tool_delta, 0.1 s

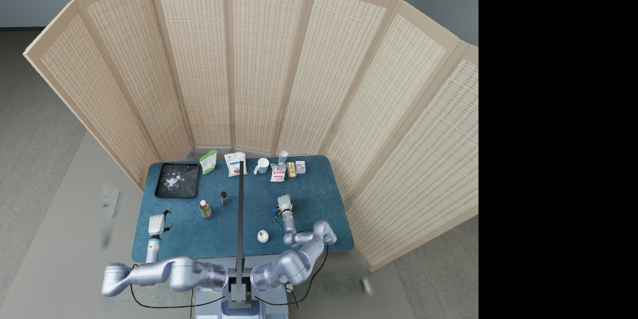R 295 1338 536, 19 98 9, -37 -1 93, 85, tips -26 78 124, -44 153 130, -35 75 73, -49 70 65, -64 71 56. L -394 1194 398, 48 75 46, -9 -48 87, 56, tips 11 88 124, 30 138 143, 37 66 97, 46 70 74, 63 69 66. Camera 1397, -1 83 56, 100 1 0

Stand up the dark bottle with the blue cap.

R503499515501500500498t500500500i500500500 L471503513502491500497i500500500
